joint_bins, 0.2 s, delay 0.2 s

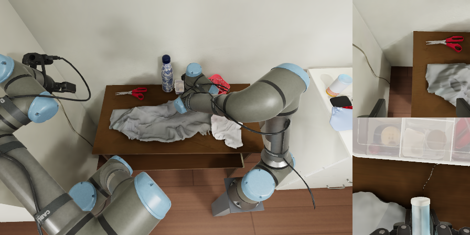R joints -55 -115 -110 -41 88 32, 555 -138 23, 11 1 -99, 5 -100 0, 23. L joints -46 -53 -111 -86 72 41, 372 405 413, 47 -2 -88, -2 -100 1, 87. Camera -154 -11 1048, 51 -3 -86, -7 -100 0

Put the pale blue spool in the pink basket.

128 134 131 119 128 128 0 128 128 128 128 128 128 254
